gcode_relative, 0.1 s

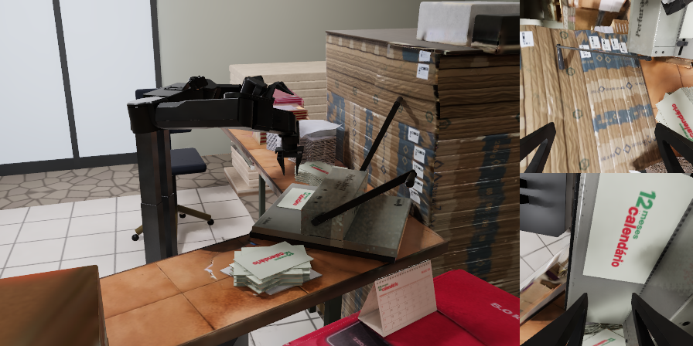R 456 8 175, 9 -8 -99, 97 23 7, 44. L 367 234 372, 94 -4 -34, -34 -1 -94, 99. Camera 942 -1669 807, -32 88 -34, 94 34 0

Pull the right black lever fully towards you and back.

T1 G91 G1 X10.9 Y-12.5 Z11.9 A-1.9 B-1.8 C3.3 S44.7
